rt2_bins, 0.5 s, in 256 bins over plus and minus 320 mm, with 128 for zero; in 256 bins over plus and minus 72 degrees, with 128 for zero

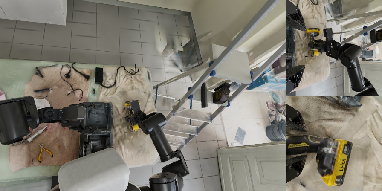R 429 -273 35, 37 7 -92, 35 -93 7, 53. L 332 -29 421, 8 -78 -62, -99 0 -13, 76. Camera 144 5 1239, 33 -29 -90, -10 -96 27

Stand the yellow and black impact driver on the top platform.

0 124 118 166 121 115 141 220 128 128 128 128 128 128 44
